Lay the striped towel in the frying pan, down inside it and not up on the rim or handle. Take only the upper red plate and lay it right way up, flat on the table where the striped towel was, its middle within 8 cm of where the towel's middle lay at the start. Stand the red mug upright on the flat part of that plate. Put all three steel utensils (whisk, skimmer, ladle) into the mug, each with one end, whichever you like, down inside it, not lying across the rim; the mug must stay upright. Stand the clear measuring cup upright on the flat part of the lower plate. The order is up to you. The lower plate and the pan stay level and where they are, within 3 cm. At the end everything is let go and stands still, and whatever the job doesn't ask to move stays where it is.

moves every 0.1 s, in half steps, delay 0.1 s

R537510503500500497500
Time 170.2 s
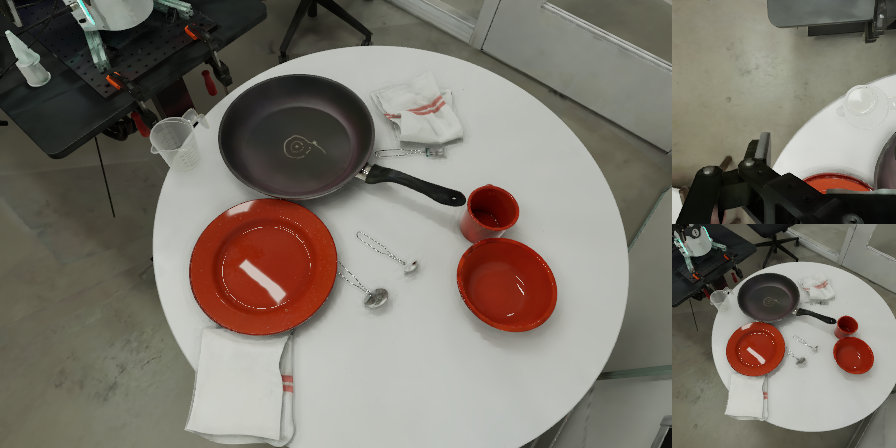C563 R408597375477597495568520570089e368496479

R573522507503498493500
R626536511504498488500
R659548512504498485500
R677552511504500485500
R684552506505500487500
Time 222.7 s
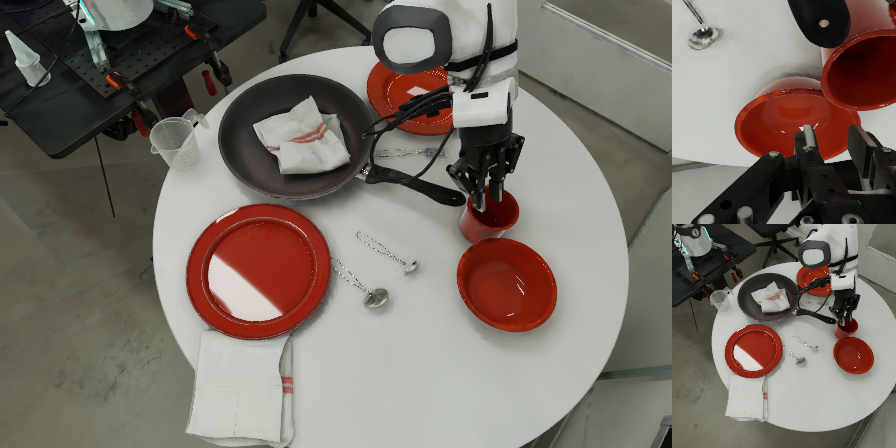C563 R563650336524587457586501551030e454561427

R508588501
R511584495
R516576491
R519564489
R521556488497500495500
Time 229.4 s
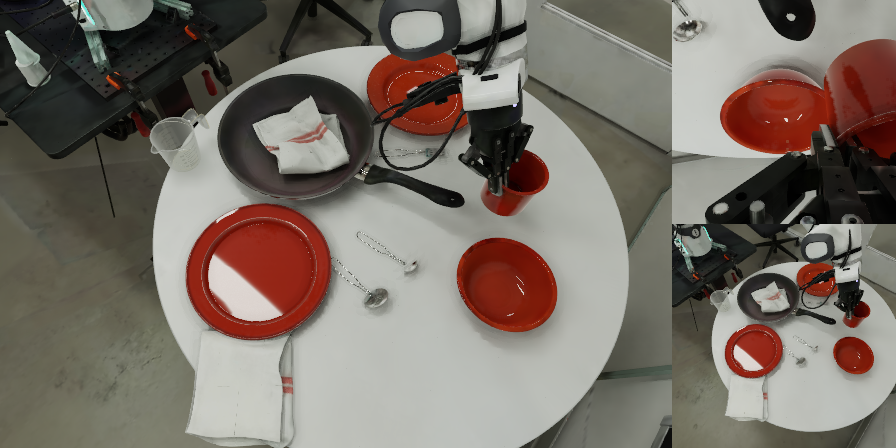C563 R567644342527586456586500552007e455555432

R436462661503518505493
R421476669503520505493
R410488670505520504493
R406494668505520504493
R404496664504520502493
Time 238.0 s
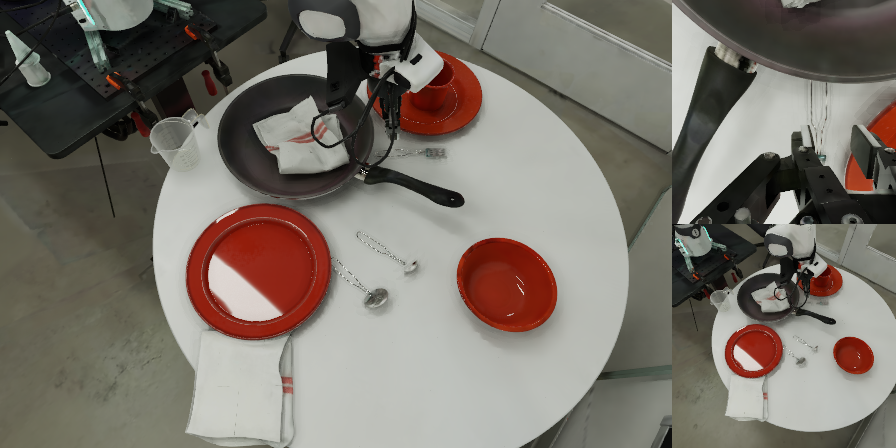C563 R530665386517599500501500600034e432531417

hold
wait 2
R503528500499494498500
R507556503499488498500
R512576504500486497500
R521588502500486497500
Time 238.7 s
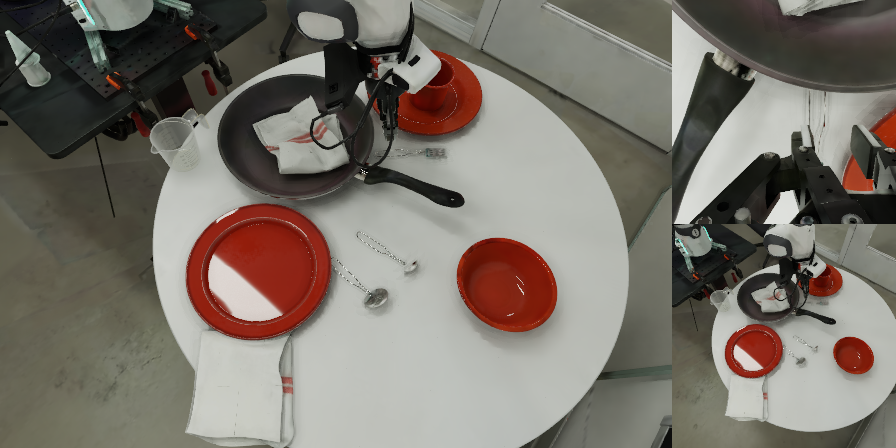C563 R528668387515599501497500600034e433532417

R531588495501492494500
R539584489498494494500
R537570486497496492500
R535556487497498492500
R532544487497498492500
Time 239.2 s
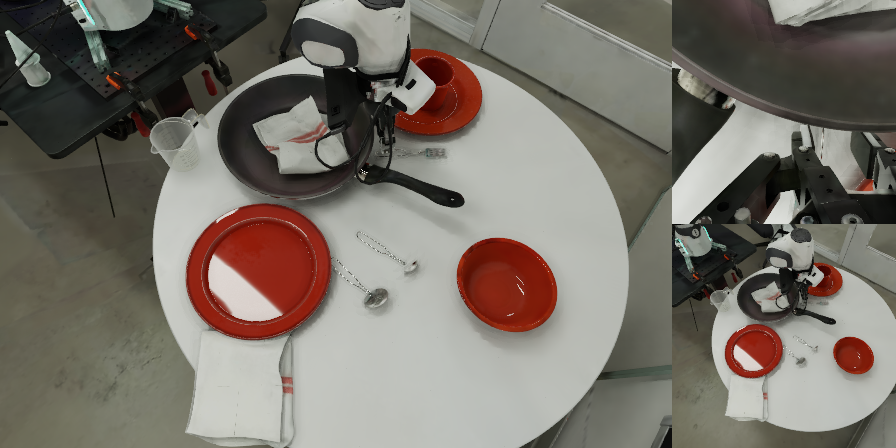C563 R528680388514599503493498600034e437539415

R530538486497498492500
R527528486497498492500
R525524487497500492500
R525520490495500493500
R525518490495500493500
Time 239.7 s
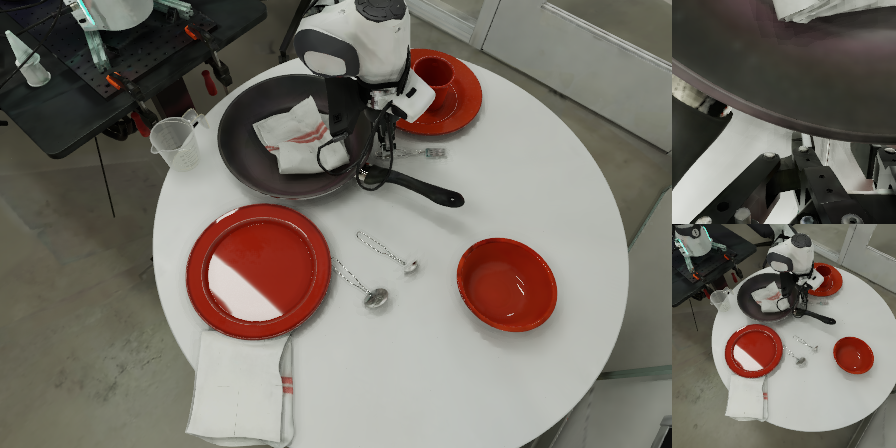C563 R529683388514599503493498600034e438543414

R525518490497500492466
R523516491497500492466
R519516492498500494468
R514514495499502496478
R508510497500502497486
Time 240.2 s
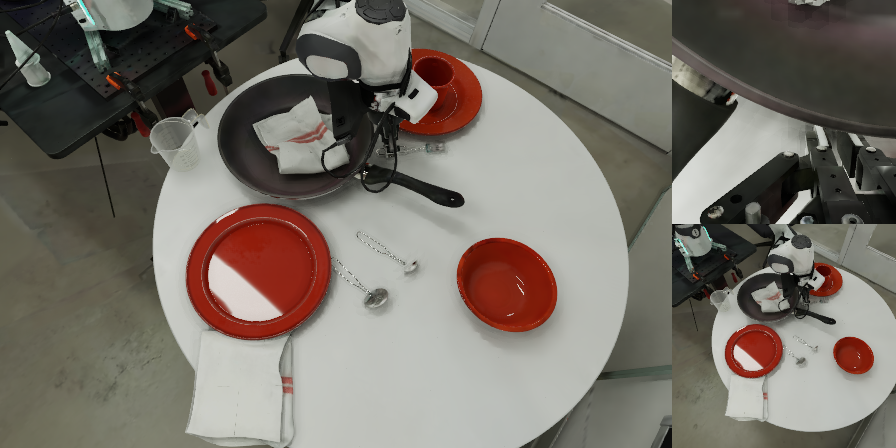C563 R531684387516599501492500600014e439544414

R503504500502502499486
R501504502500502500486
R500504503
R498504504
R498504504
R498504504
R508494504
R518484504
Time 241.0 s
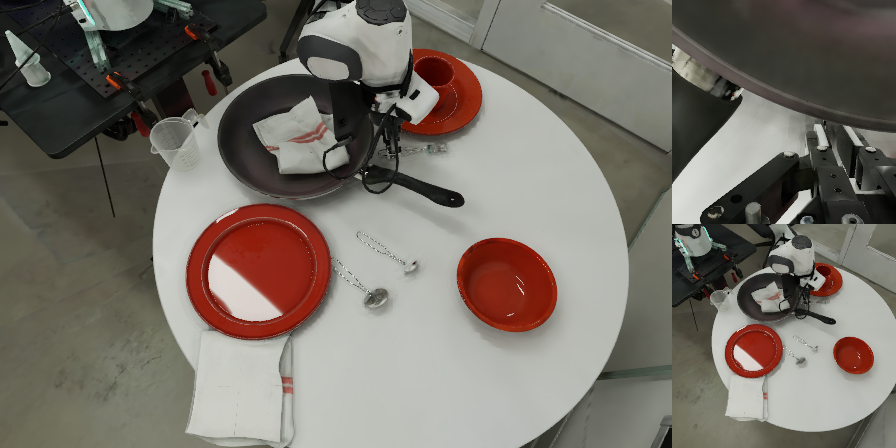C563 R532684386517599501492500600014e439544414

R518484504
R511484502
R503460500
R499434498
R496402501
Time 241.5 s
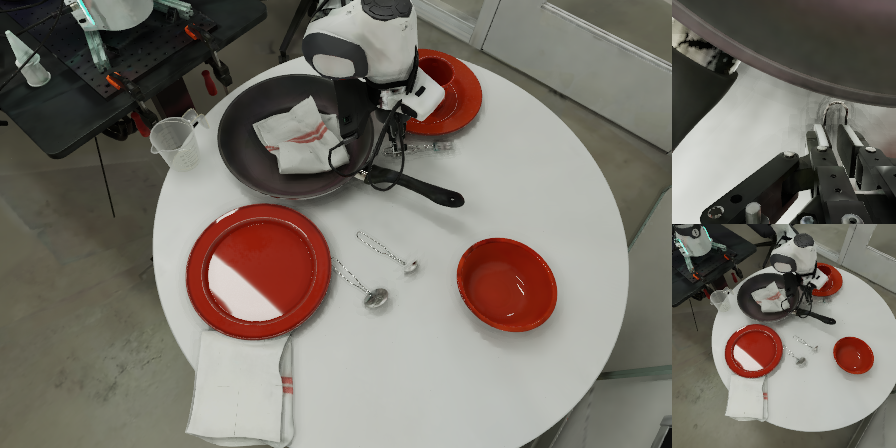C563 R535682387519598500492501600014e439543415

R491376504
R483374507503502505490
R473382510505502507490
R465418513506502505490
R463448517507500507490
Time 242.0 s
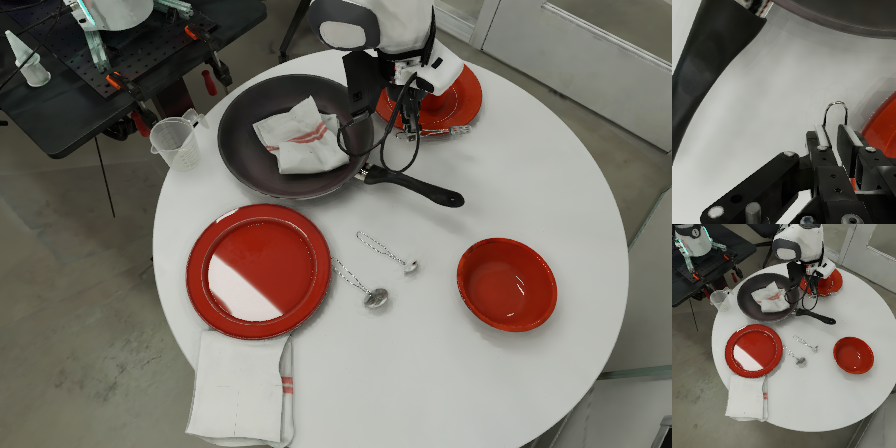C563 R539665385520598498493503600014e436536417

R463470517507500507490
R467480516506500505490
R470482516506498505490
R473480514506498505490
R477478512503498505490
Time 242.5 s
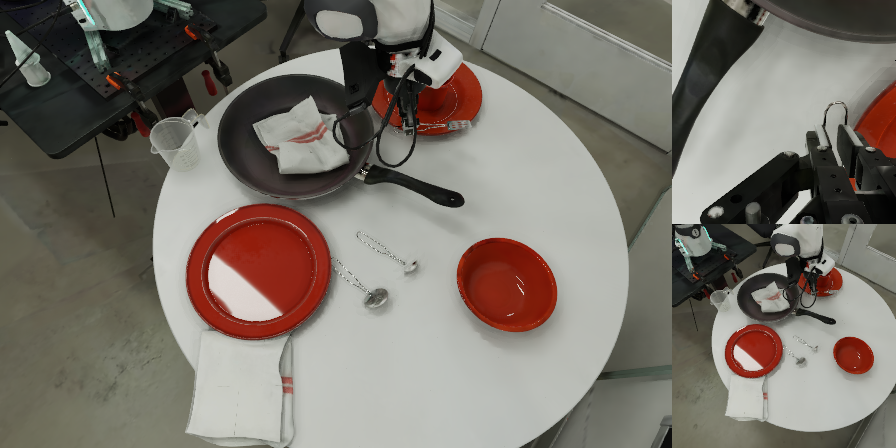C563 R537664386519598500494501600014e435533417

R483480507
R489488505
R495496503
hold
R503506498
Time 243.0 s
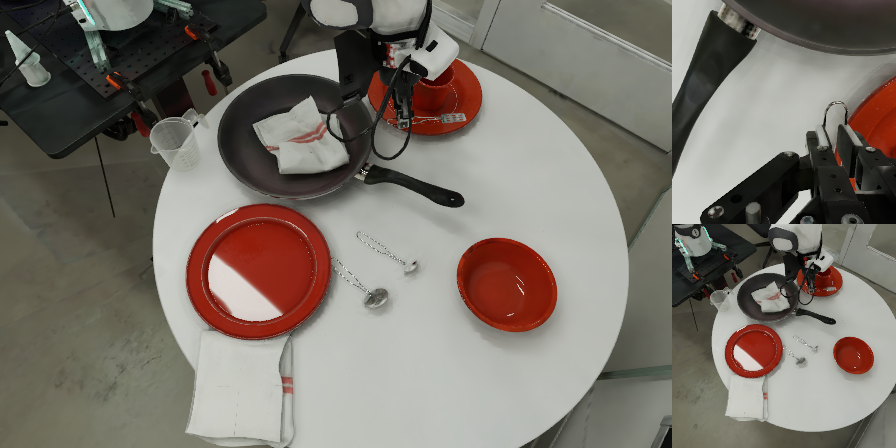C563 R534660387517599501493500600014e432530418

R505506497
R505504497
R505504497
R505504497
R505504497
R506504498
R506504498
R510466503499494506490
R512428506498486511490
R515376514497476520490
R514336520495470523490
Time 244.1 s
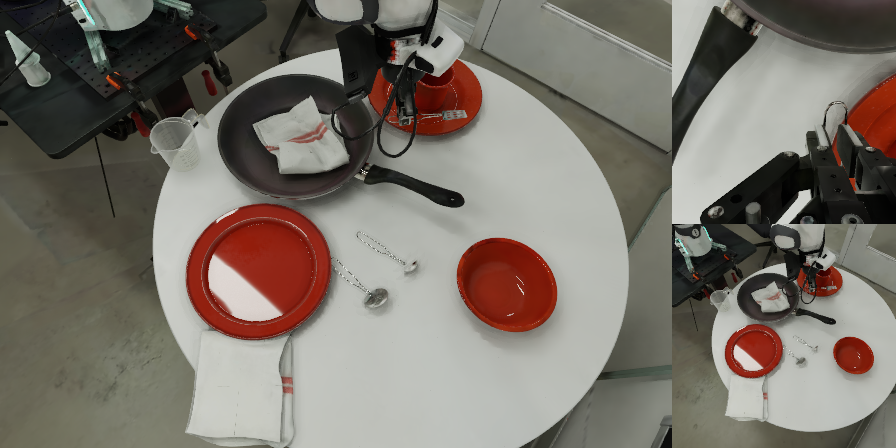C563 R535655388512599502487500599014e433529420

R516346533488456535490
R519376543482442547490
R528428549472430557490
R538472549466422559490
R546500541457420557490
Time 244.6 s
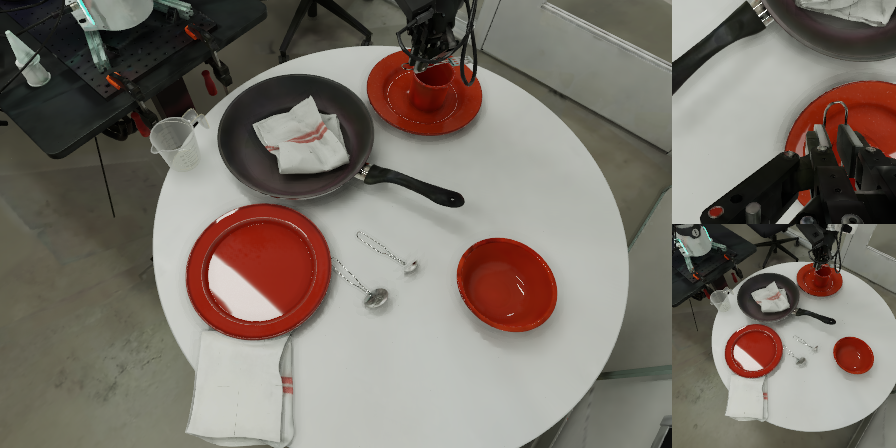C563 R537632396488599494455500589014e436525428

R550514533452420554490
R553514526446422548490
R553506526441422542490
R554490528437422535490
R553474529433420530490
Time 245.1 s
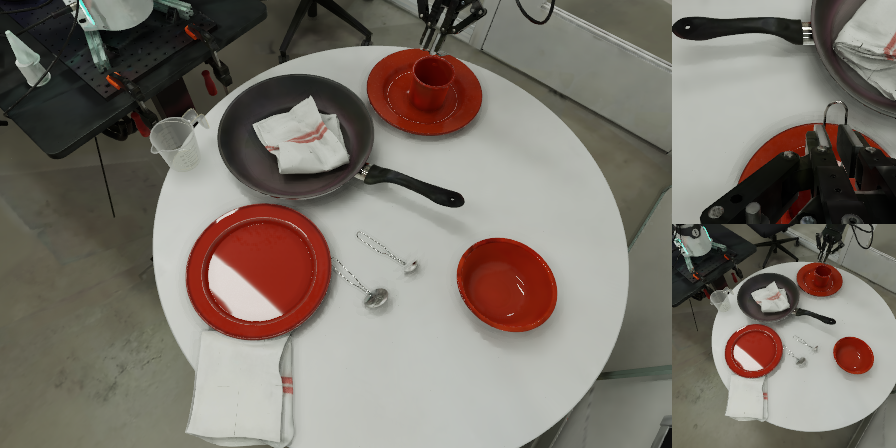C563 R545634407472581449413500549014e451535444

R550456533430420523490
R545446539431420517490
R534448534441432510490
R525450531452442505490
R514478517470462499490
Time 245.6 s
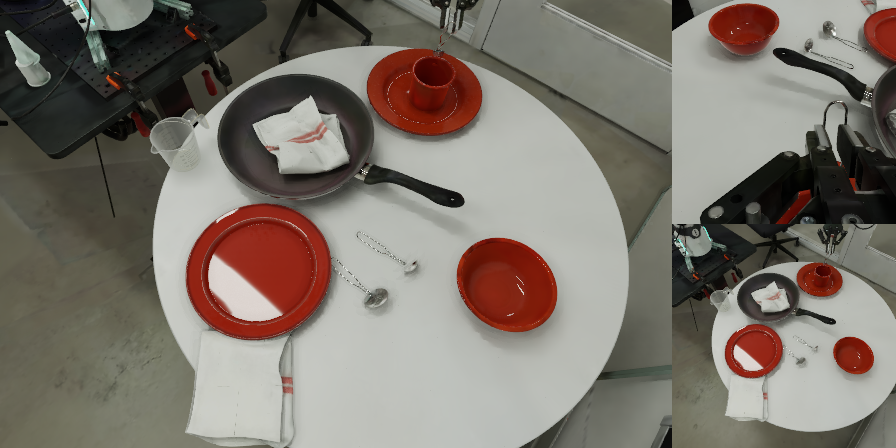C563 R554629415495550414400498505014e454536457

R506504505482476496490
R503530498493488493490
R503544498496492491490
R508558501497494490490
R513570508497494490490
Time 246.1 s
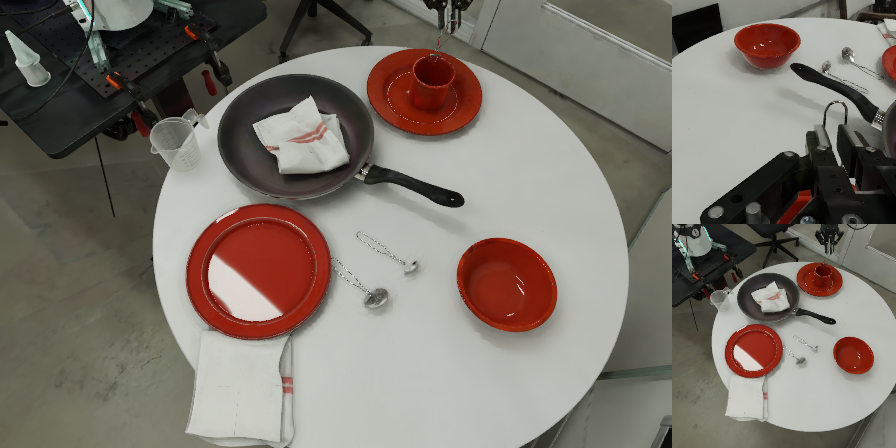C563 R552633415500545411400496497014e454536460

R515578511497494490490
R518584514497494490490
R522582517497494490490
R524580517497494490490
R526556513499496488490
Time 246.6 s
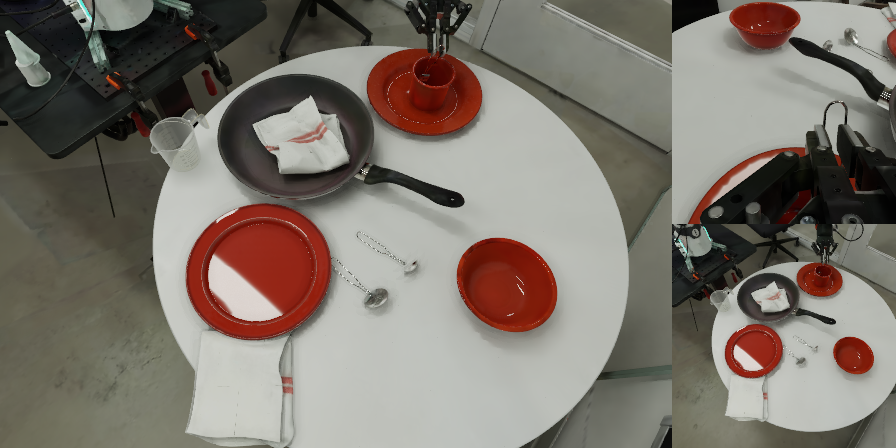C563 R551648416501544410400495497014e457542460

R529532509499496488490
R529512506499496488518
R529502506499494488518
R526500506499494488518
R525502507497494490510
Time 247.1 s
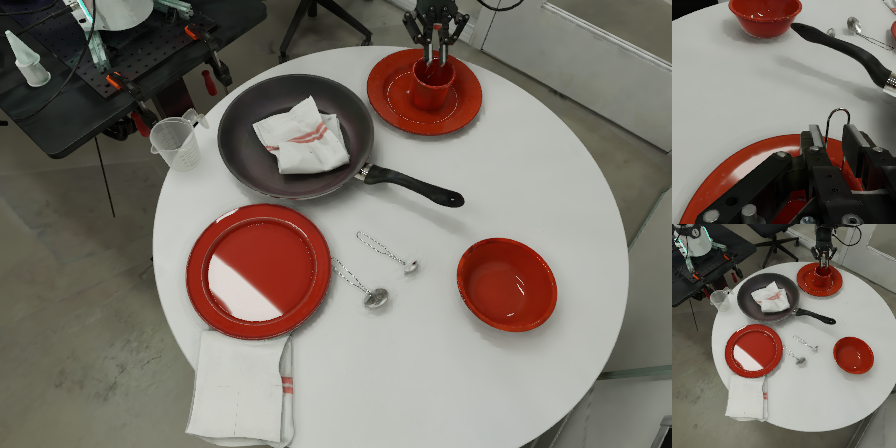C563 R552651417502545410400496496031e459546461

R517502507499496491500
R511504505498498494500
R505504504
hold
hold
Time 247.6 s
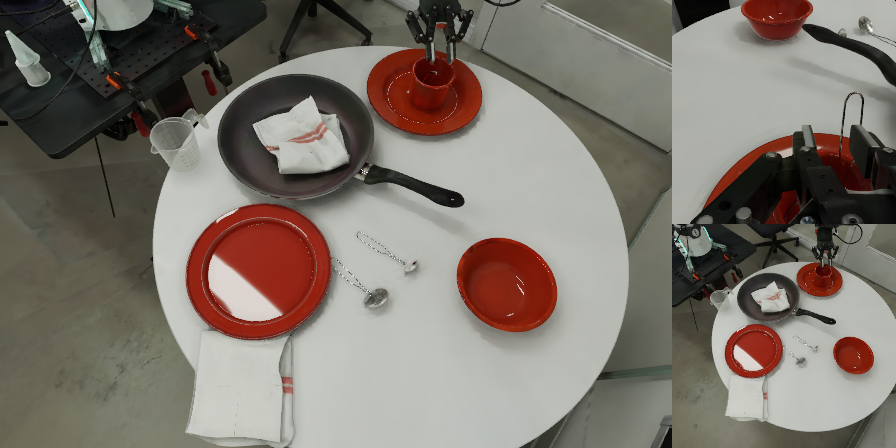C563 R554652418505543410400500494032e459547462

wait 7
R497476524
R495454548
R479432537514518500500
R462414515527538500500
R444420463540560498500
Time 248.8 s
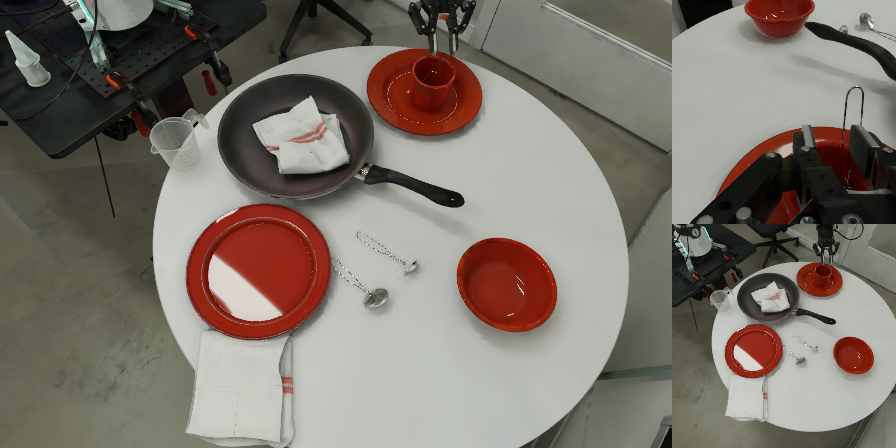C563 R554647423501548412400503500032e458545461

R436436420551572496500
R432464394557580491500
R430484388560582484500
R433496396558582478500
R437500408557580474500
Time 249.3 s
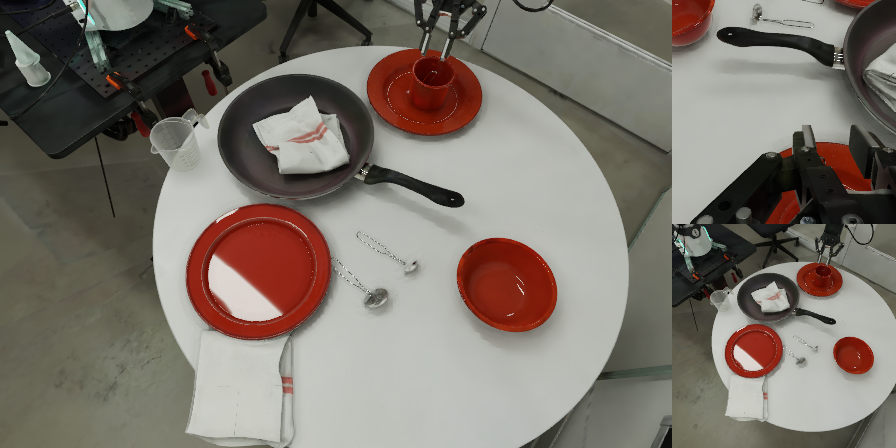C563 R543640403470575441414505550032e454540447

R445498416552580466500
R450496420546582458500
R451494422540582452500
R450490423536582450500
R444490425529582447500
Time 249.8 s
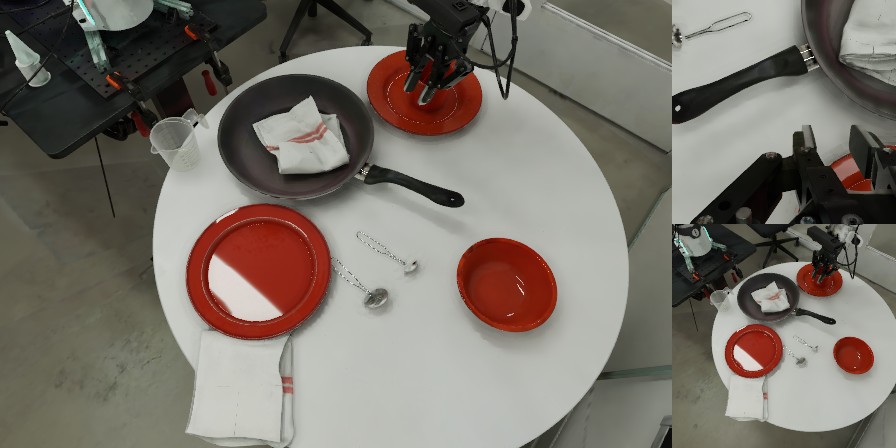C563 R535641381474595481452504588032e444537428

R441488427524582444500
R437486429517582444500
R431484431511582443500
R428486431504582443500
R427488432499584444500
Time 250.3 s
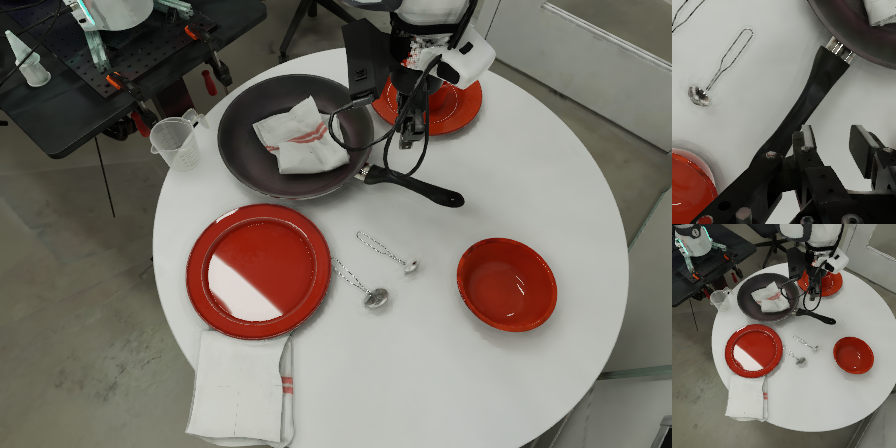C563 R528642358509600495506504600032e430529417

R425520433496580449500
R426552435491576453500
R434592446491564463500
R445622458491552470500
R465618471494538477500
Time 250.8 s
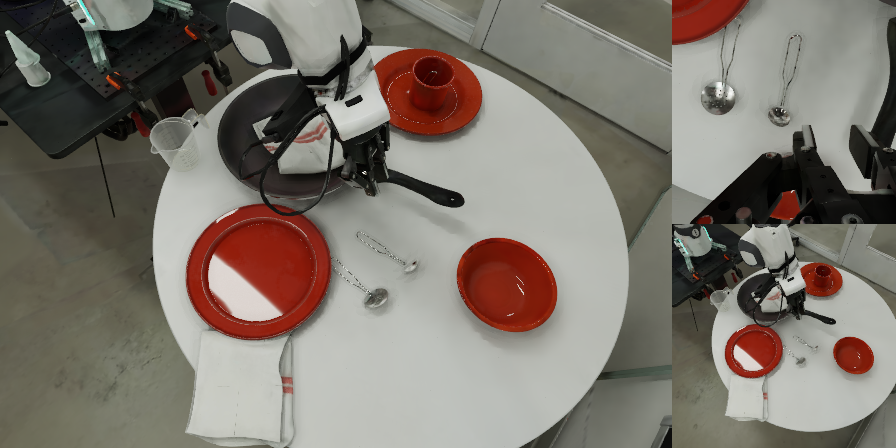C563 R518650342532592480548503588032e423527413

R481606477494530482500
R494566487497520490500
R501530494499512496500
R508502497500506497500
R506490498
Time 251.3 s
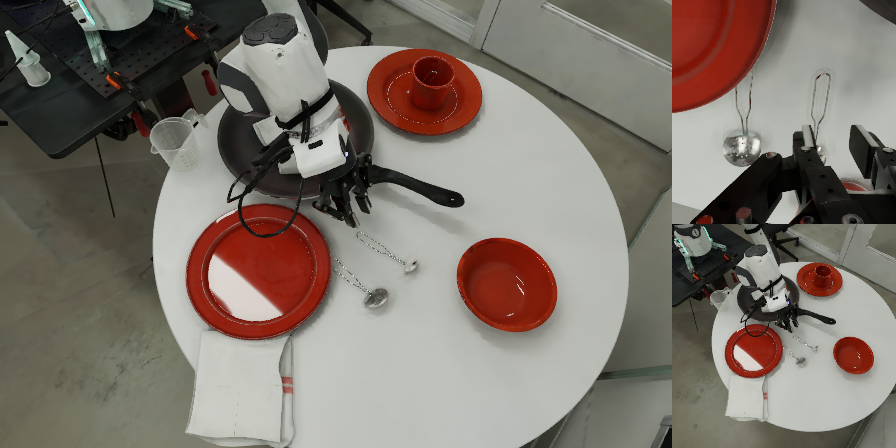C563 R514667338537588472560500580032e429537409

R503492500
R500494503
R501496504
R499496506
R499496506
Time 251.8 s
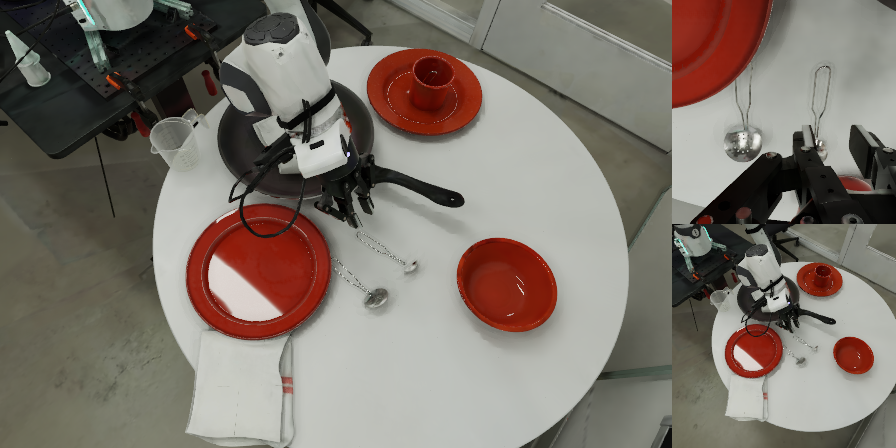C563 R514666337537588471561500579032e429537409

R498496504
R497496502
R497498502
R495500503
R495500503
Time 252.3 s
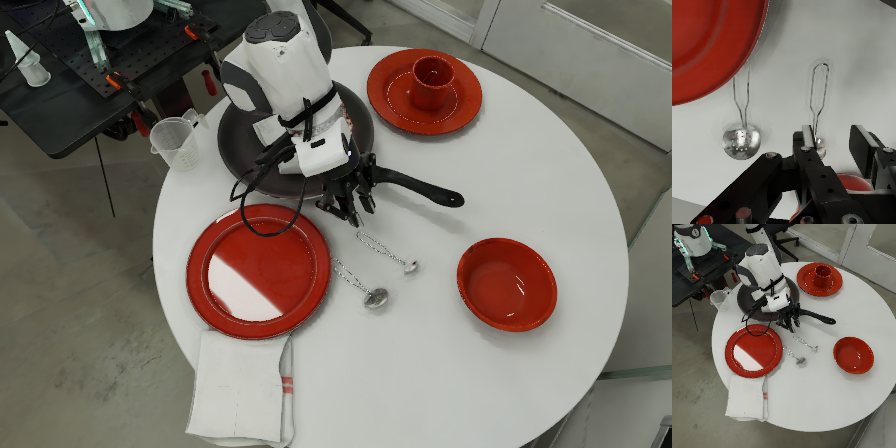C563 R515666338538588471562500579032e429537409

R495502503
R500528500500496503500
R507554495500494503500
R513570491500492503500
R522582482498492501500
R531582475497492500500
R537578469496492498500
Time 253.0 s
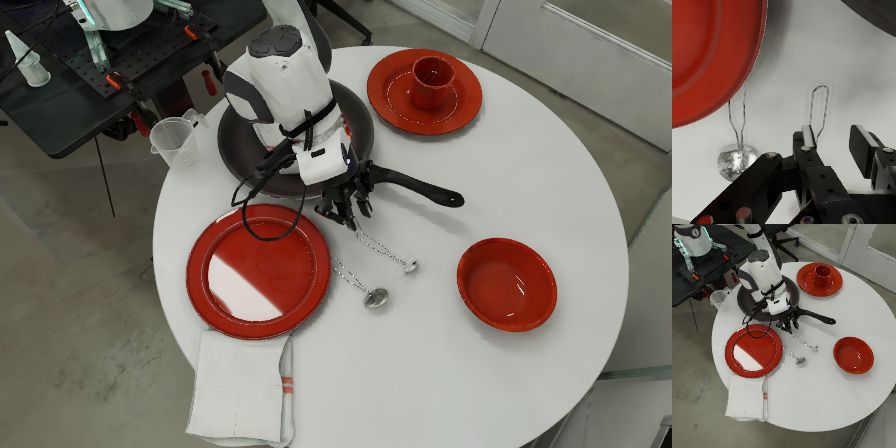C563 R514674338536589473561499579032e431542407

R534564471496492498500
R530550476494492499500
R525540480494492499500
R520534483494492499500
R516528484494492499500
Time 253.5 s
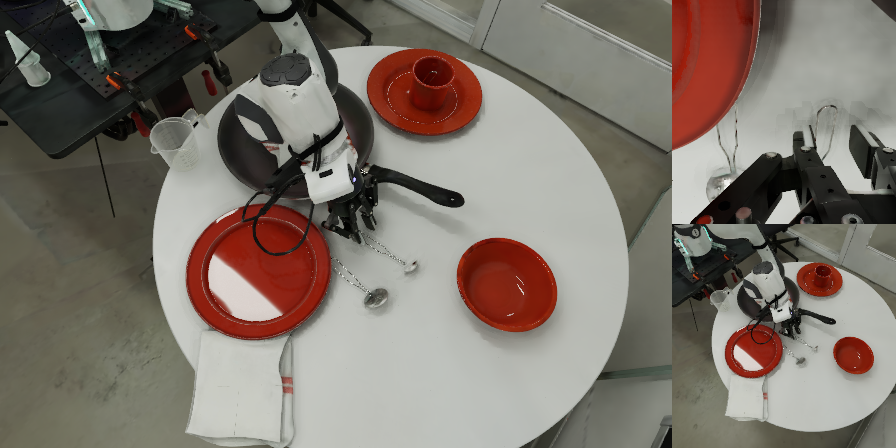C563 R517681337537589473561499579032e433549405

R514522485494492499500
R512518486494492499500
R512516486494492499500
R512514486494492499468
R509514489496494498468
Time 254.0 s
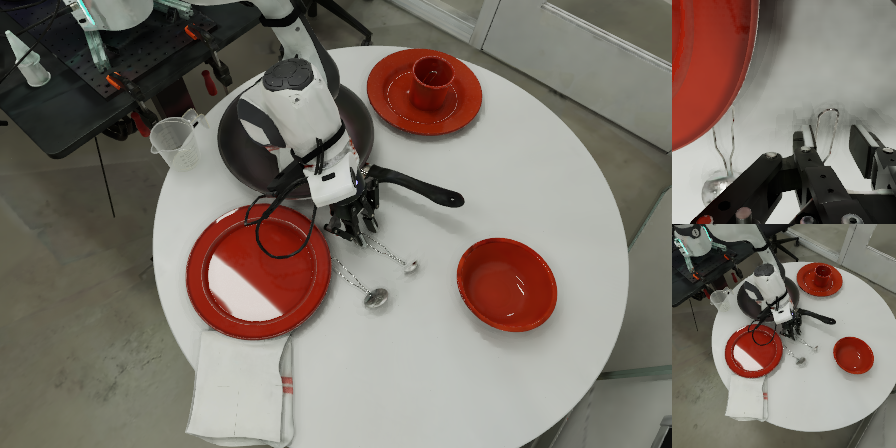C563 R518683336537589473560500580030e433551405

R506510491497496500470
R503506493499498498480
R498506497500500500487
R496506501502500499487
R494506502502500499487
